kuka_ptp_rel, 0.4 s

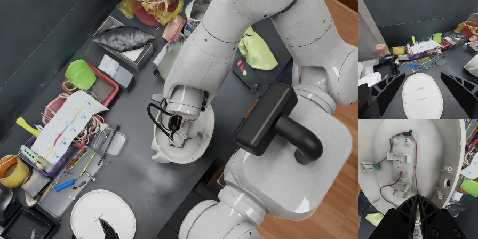R joints 46 -93 -48 -125 89 35 9, 278 -28 210, 19 -6 -98, 90 42 15, 1. L joints 122 -80 -152 -121 2 29 -83, 257 405 219, 74 -32 -58, -39 -92 0, 90. Camera 102 193 1209, 14 -18 -97, -81 -59 0

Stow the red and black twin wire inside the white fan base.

R: PTP_REL {A1 0.36, A2 0.93, A3 -1.12, A4 -0.88, A5 -1.05, A6 -0.66, A7 -0.03}
R: GRIP(0.0)
